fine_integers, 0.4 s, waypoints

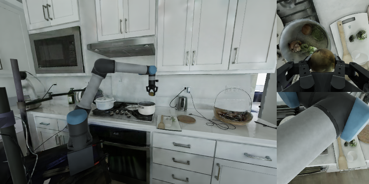R 690 68 273, 1 0 -100, 47 -89 1, 42. Camera 64 -729 465, 49 86 -16, 87 -50 -1
69023,6808,27263,30464,7514,83,4250

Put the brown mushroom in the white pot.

68662,10135,16439,30903,5658,18,4229
